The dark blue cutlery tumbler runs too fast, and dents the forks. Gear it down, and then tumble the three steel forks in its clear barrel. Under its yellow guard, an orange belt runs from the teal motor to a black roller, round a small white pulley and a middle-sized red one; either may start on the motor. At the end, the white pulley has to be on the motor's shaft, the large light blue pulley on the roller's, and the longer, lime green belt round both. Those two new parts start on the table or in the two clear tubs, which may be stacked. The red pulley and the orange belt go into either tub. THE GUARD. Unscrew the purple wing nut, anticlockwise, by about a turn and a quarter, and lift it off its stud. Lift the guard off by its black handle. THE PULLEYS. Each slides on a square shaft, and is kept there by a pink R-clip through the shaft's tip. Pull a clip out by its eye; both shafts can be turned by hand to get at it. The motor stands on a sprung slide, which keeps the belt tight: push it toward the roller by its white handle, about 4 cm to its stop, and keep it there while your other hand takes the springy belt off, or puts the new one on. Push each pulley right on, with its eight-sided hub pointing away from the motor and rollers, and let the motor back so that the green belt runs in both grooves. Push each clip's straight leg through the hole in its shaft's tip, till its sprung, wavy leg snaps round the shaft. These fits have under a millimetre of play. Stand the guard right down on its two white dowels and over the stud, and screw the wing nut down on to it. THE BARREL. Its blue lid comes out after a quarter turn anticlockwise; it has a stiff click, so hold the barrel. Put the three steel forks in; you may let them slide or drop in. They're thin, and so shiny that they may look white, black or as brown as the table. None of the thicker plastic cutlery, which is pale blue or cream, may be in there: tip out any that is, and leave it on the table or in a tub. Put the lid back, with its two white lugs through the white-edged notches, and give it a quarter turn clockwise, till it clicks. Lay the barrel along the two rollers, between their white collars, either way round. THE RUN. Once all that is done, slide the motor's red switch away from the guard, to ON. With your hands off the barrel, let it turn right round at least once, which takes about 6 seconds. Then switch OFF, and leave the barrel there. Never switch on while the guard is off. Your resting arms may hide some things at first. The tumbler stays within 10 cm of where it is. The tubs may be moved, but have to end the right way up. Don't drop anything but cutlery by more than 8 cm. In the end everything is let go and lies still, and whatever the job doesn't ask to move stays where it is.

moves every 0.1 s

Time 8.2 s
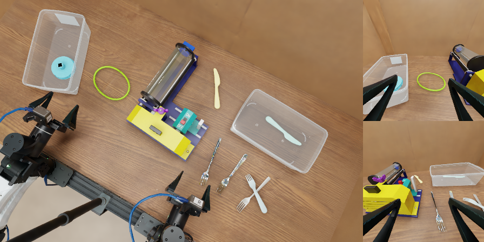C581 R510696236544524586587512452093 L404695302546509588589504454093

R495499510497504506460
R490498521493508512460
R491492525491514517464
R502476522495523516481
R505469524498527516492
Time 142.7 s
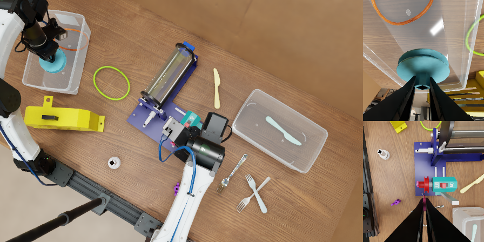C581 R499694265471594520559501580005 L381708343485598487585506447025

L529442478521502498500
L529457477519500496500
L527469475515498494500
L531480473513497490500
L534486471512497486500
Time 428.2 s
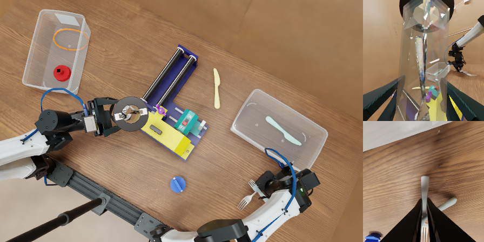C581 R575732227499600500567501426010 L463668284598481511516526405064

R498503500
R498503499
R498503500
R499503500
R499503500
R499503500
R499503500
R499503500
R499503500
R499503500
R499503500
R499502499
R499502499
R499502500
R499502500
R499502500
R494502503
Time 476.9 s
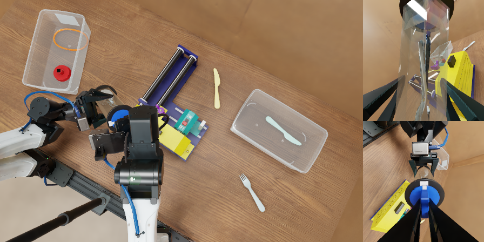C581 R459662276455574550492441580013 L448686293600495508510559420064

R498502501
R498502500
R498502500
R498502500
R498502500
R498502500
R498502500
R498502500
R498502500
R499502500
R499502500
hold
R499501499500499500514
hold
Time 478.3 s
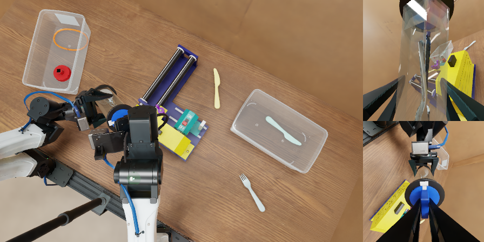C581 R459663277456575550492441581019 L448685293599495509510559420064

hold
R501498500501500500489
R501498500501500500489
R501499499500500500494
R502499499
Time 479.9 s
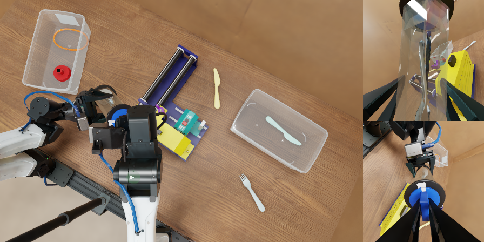C581 R458663278455574550510448585015 L448686293599495509510559420064

R497504502486521515500
R497504501483526518485
R497503501480530521485 L501498499
R497504501478533523488 L501498499
R497504501477535524488 L501498499
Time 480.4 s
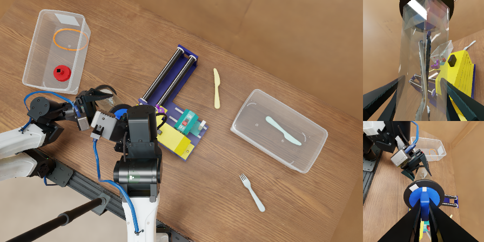C581 R458663278456574550547471584012 L448686293599495509510559420064

R496504501477536525488
R496504501476537526490
R496504501476537527490
R496504501476538527490
R496504502475538527490
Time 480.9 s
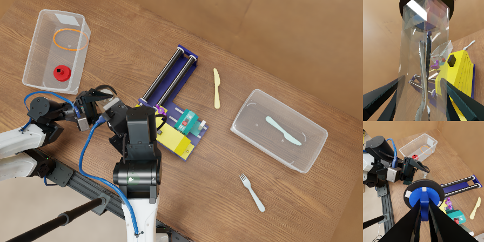C581 R458663278455574550580509559012 L448686293600495508509560420064

R496503503475538527490
R496503503481529520490
R496503503488519513490
R496503504493510507490
R496503504496506505490
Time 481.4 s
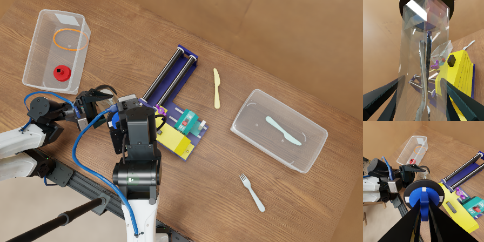C581 R459663278455574550589531534012 L448686293600495508509560420064

R496503504497505503490 L500499501
R496503504497504503490
R496503504498503502490
R496503504498503502490
R499501501499502501528
R503498499500501500528
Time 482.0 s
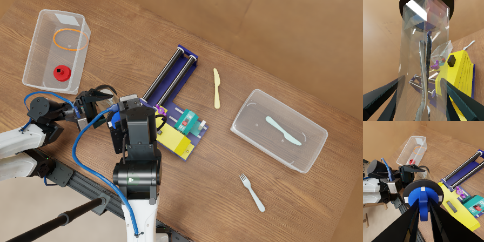C581 R459663278456574550589532531029 L448686293600495508509560421065

R502498499500500500520
R498497498
R503488493
R510479487
R521478490504497498495
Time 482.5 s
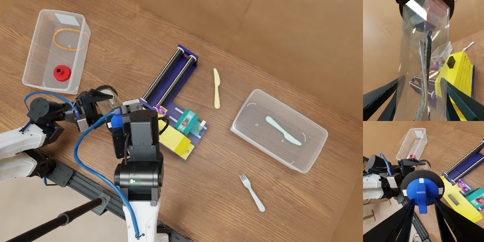C581 R460664273454577544589536529038 L448685292600494507509560420065

R530477497508496496495 L499502503
R532494504508493493500 L499501503
R531508511507490491500 L499501503
R536520515505491488500 L499501503
R535519513503495487500 L499499502
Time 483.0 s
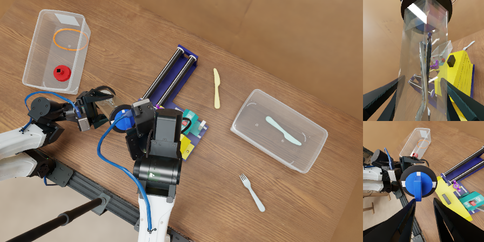C581 R467664273448575541584536541035 L448686293600496509509559420065

R539525510501494484500 L510492510496498500490
R545530508499493480500 L520486519491498501490
R545532510499490480500 L527479528488496502490
R538522507502486481500 L529479533487493502490
R536513507505485482500 L529486536485491504490
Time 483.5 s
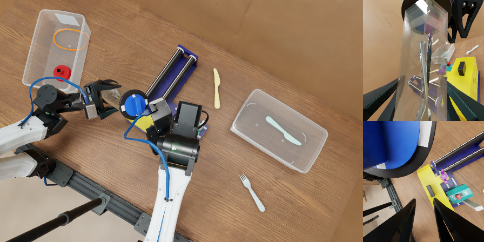C581 R480679274456586528584527547035 L457680300599501510509548413065

R535508507506484483500 L528490537485491505490
R537511507504483482500 L528490537484490505490
R540515506503481481500 L529488537484490505490
R535511506503484483500 L524490529488491504490
R538511507503484483500 L521493526488491504490
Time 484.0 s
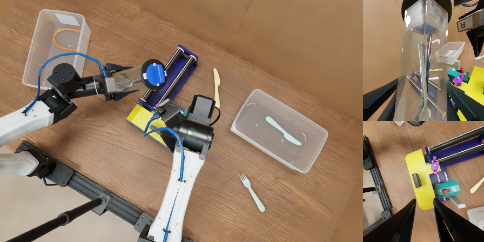C581 R490688273465592517576517563035 L467677313597513520516529406065

R542511508503483482500 L521497524486491505490
R540510508502486483500 L519498521488492504490
R542512507501485483500 L518499519489491504490
R545512509501484483500 L517501516488491506490
R544510508501485484500 L516501514489491505490
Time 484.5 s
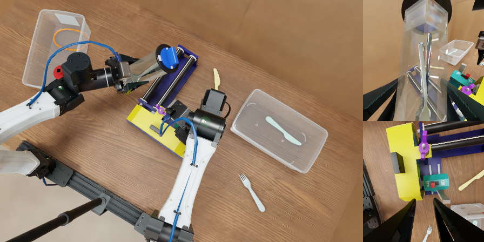C581 R503696275477597509565509575035 L474679319593527526524512404065

R533504506502489487500 L516503515488490506490
R521496505503493490500 L517505517486489507490
R514491505504496493500 L518507518485487509490
R512491506504498494500 L518507517485486509490
R511491506504499495500 L517506516486485509490
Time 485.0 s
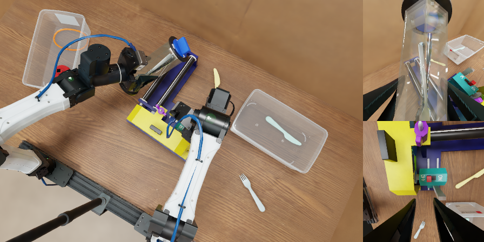C581 R507698275482598506560506580035 L479685324583547531537495407065

R511491506504500495500 L516506515488484510490
R509493504503500496500 L514506514489483511490
R506496502 L513507513490483511490
R503497501 L512508513491482512490
R501498501 L510509513492482513490
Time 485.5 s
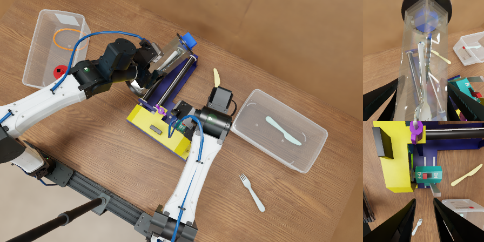C581 R509696276485599508559502580035 L484690327565568535557488419065

L509509512493482514490
L508509511493482514490
L508509511494481514490
L507510511495481514490
L506514509496482514490
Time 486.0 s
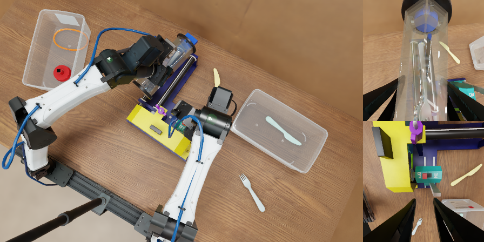C581 R509696276486599508559502580035 L488695328540585535574492434064

L505517507496484513490
L503512506499488509490
L501512504501492505490
L498510501503496504490
L497509498503498504490
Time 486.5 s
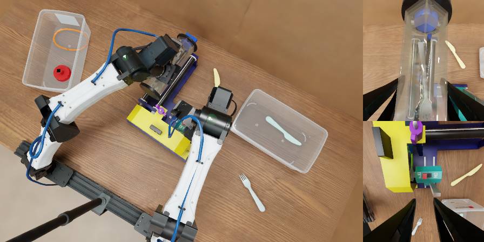C581 R509696276486599508560502580035 L491700330531588536582494443064

L494512496502499506490
L491512493501499507490
L492508495501499506490
L492508495502499505490
L492508495502500505490
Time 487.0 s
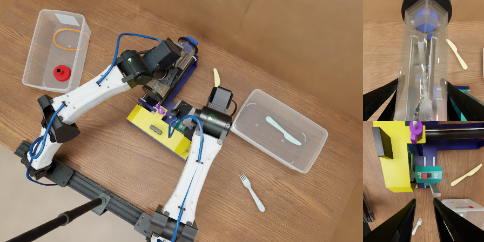C581 R509696276486599508560502580035 L492705329530589535583494444064

L490507494502500506490
L490498495502500505490
L492492497503500503490
L492491498504500503490
L492491498504500503490
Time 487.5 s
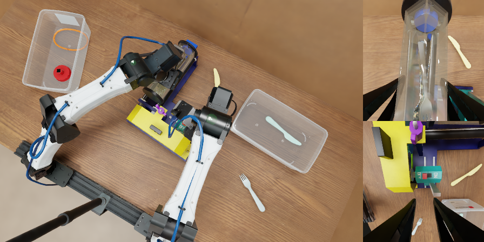C581 R509696276486599508560502580035 L491708328528589534583495444064

L491492497503500504490
L492490498503500503490
L494488499
L496490500
L497494500
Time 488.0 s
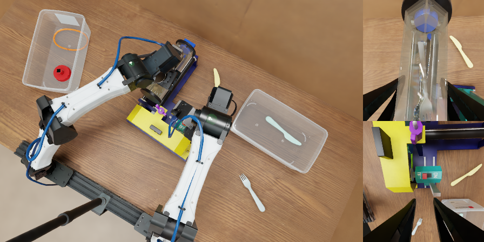C581 R509696276486599508560502580035 L490705328526589537583499445064

hold
L499505499
L500506499
L500504499
L501503499
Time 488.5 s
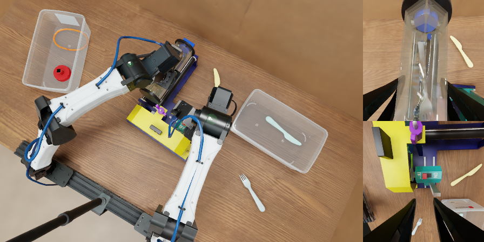C581 R509696276486599508560502580035 L489705328526589538583499444064

L501503500
L500506499
L500508498
L499509497
L500504497
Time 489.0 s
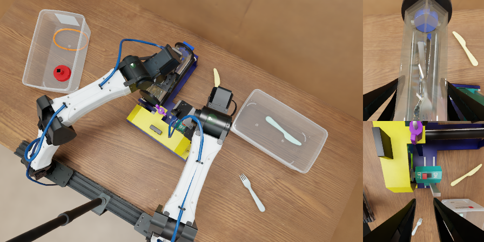C581 R509696276486599508559502580035 L489709327524590536583500444065

L500500499
L499501500
L499503500
L499505500
L499507500
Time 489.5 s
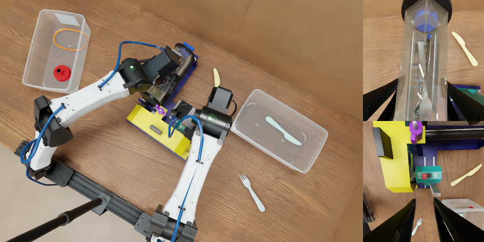C581 R509696276486599508559502580035 L489709326526589538583500444065

L499509500
L499511500
L499513500
L499513500
L499512500
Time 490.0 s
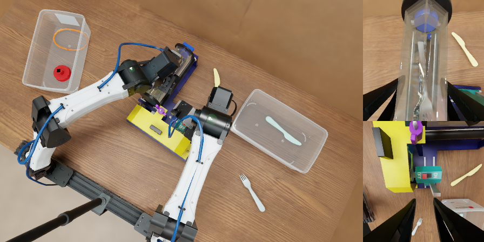C581 R509696276486599508559502580035 L489710326527588539583500444065

L499512501
L499512501
L499512500
L499512501
L499512500
L499511500
L500506500499500501490
L500500500500500500490
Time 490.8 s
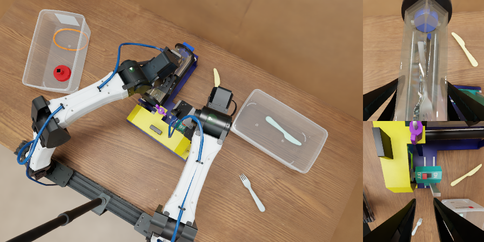C581 R509696276486599508559502580035 L489710326527588539583499444065

L500500500500500500529
L500500500500500500529
L499500500500500500523
L497502499
L497503499
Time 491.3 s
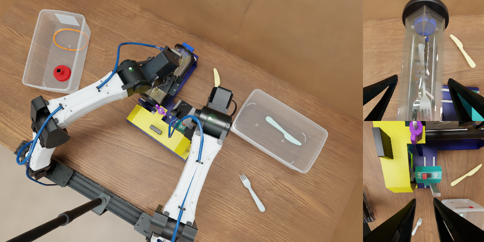C581 R509696276486599508559502580035 L489709327528587540583499444092

L498504499
L494493493
L490481488
L489469484
L491461483
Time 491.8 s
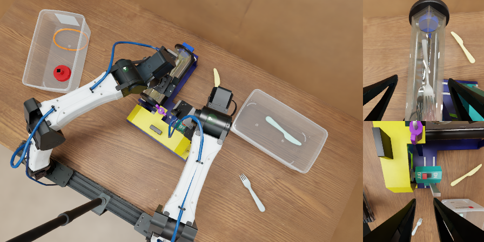C581 R509696276486599508559502580035 L485703324526589538582500443092

L487461486
L483462491
L487472496
L481478501
L473485503
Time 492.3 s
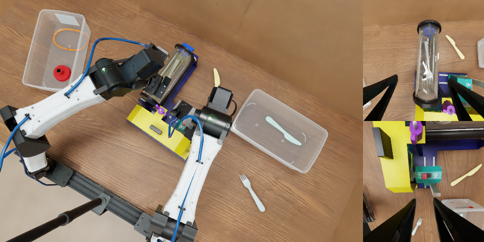C581 R509696276486599509559502580035 L479689320529587540582499443092

L465488505498499502500
R494502505 L462485508
R487504510 L463484506
R484506513500500501500 L465486505
R482509513 L469488503497502500500
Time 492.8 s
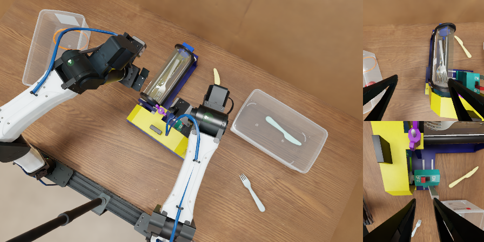C581 R507696278486598511559499580035 L463680324527587542584501446092

R485512511 L474491502497502500500
R488515508497500502500 L479495501497503500500
R489516506496500502500 L483498501496503501500
R490517506496500502500 L486500501496502501500
R491518505495500502500 L490501501497502500500
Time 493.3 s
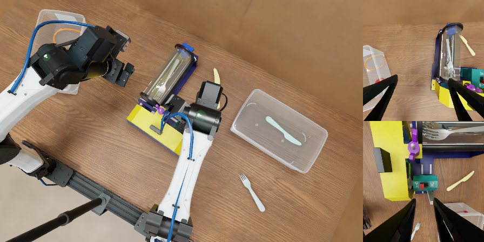C581 R504696281487598513559497580035 L454676325526587542584501445092

R491521504495500502500 L495500500497502499500
R492524503495500502500 L498502499497502499500
R491526502494500502500 L500504499497502500500
R490529498492500502500 L501505499497501500500
R490532496491500503500 L501505499497501500500
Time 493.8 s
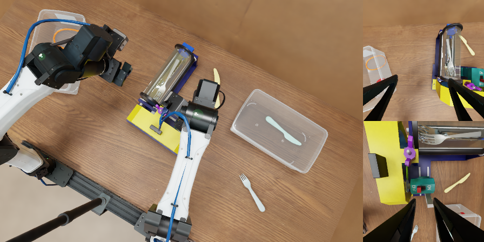C581 R503696284487598516559494580035 L453675325526587542583501445092

R491531495491500503500 L501505499497501500500
R493529494491500503500 L501504500
R493527494491499502500 L501504501
R493526494491499502500 L501503501
R493526494491499502500 L502503501
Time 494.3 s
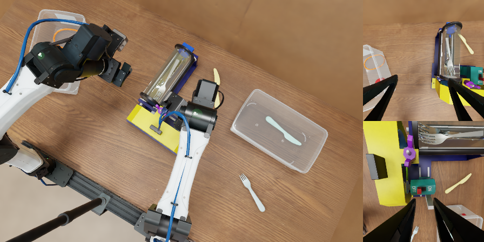C581 R503698284487598516560495580035 L453676325527588540583499444092

R493526494492499502500 L502503501
R495522495493500502500 L501503502
R498512497496500501500 L501503502
R499504499 L501503502
L501502501
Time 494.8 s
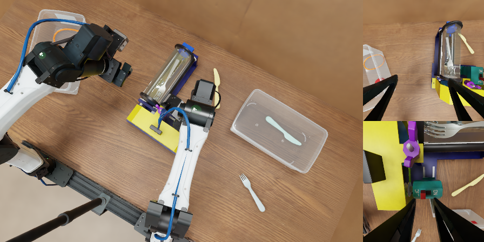C581 R501703283485598509559501581035 L453677325527588539583500444092

hold
hold
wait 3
R501505500
R500510499
R500509499
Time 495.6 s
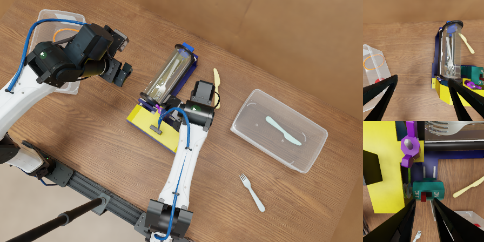C581 R501706283485598508559502581035 L453677325527588539583500444092

R500507499
R501505500
R500505499
R500504500
R501503500
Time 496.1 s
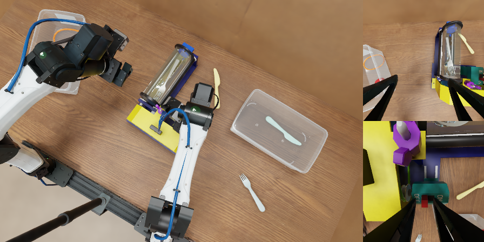C581 R501711282484598508559503581035 L453677325527588539583500444092

R501504500
R501502500
R501498500
R501496501
R501496501
